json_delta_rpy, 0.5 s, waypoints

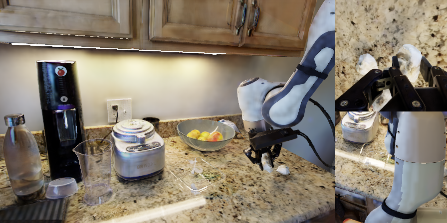R 471 54 67, -16 -35 -92, 37 85 -38, 35. Camera 65 670 465, 87 -40 -30, -40 -91 5

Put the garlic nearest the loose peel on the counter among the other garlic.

{"arm": {"position": {"x": 8.0, "y": -3.4, "z": -30.9}, "rotation": {"roll": 0.4, "pitch": 0.0, "yaw": 0.7}, "grip": 0.00}}
